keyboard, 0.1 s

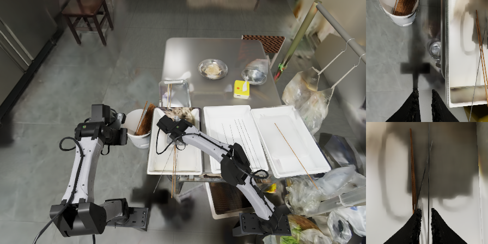R -23 882 472, 1 92 40, 99 4 -10, 14. L -255 736 399, 16 90 40, 99 -15 -7, 18. Camera 951, 0 84 55, 100 0 0

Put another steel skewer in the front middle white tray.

R> f1 L> x1
